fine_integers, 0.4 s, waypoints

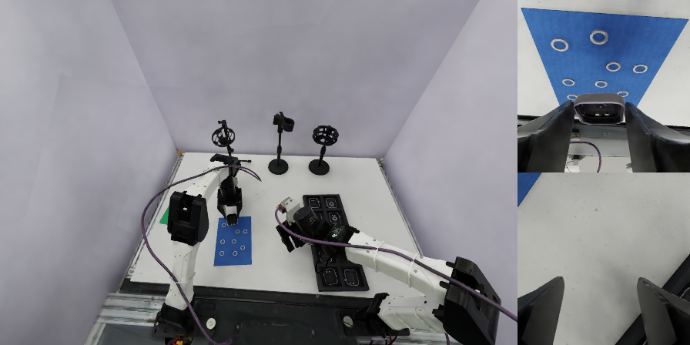R 253 -53 118, 56 42 -71, 62 -79 1, 63. L 360 174 77, -16 -2 -99, 11 -99 0, 44. Camera -77 43 832, 66 2 -75, 0 -100 -3
25310,-5315,11800,-25579,-8916,-10509,6319,35968,17446,7723,31198,1656,-2529,4368

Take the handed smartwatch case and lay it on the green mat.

24945,-6099,11873,-25461,-9065,-10324,6412,38986,29156,7154,30408,-9376,-2439,0
